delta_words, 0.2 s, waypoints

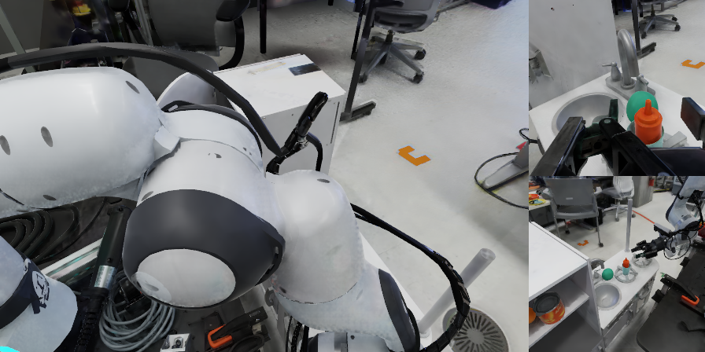R 179 723 384, 14 22 96, 97 14 -18, 62. Camera 874, 0 72 69, 100 0 0

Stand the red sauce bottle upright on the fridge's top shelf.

R right 4 down 37 away 14 tipaway 0 open 1
